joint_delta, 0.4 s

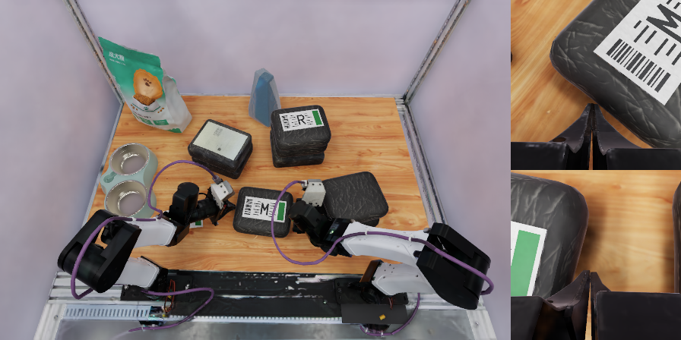R joints 56 73 26 -2 31 43, 215 -105 38, 74 19 -65, 10 -98 -17, 0. L joints -26 80 14 38 29 14, 246 99 39, 47 -78 -42, -86 -52 0, 0. Camera -156 6 947, 51 2 -86, 2 -100 -1

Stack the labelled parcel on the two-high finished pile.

R505509517537477502500 L478498505506504485500
